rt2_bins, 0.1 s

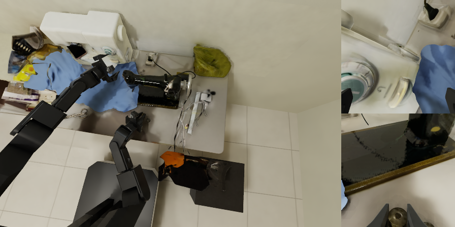R 532 -186 39, 82 -35 -45, -39 -92 2, 19. L 767 16 145, 85 -32 -42, -52 -47 -71, 100. Camera 328 -378 891, 27 4 -96, 15 -99 0

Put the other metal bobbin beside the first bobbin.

0 126 130 124 128 126 127 241 129 128 128 128 128 128 0
